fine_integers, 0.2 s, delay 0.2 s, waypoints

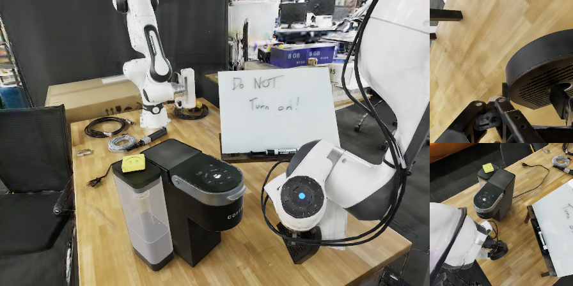R 440 -137 108, 25 -58 -77, -31 71 -63, 50. Camera 217 403 669, 61 -63 -48, -73 -68 -4
44016,-13717,10842,-5822,27781,-9956,5011

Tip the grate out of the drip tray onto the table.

43299,-18652,10447,-9805,27298,-14105,1107
